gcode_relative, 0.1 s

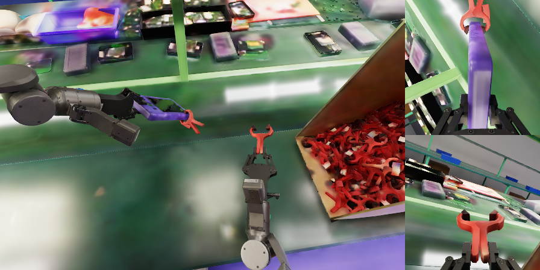R 391 -421 170, 95 -27 12, -30 -88 38, 19. L 540 -98 238, 44 -56 -70, -44 55 -71, 22. Camera 155 -225 688, 51 -7 -86, -13 -99 0

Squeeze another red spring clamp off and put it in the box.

T1 G91 G1 X-4.2 Y-26.0 Z-1.3 A3.2 B-0.6 C-7.2 S0.0
T2 G91 G1 X0.0 Y0.0 Z0.0 A0.0 B0.0 C0.0 S0.0
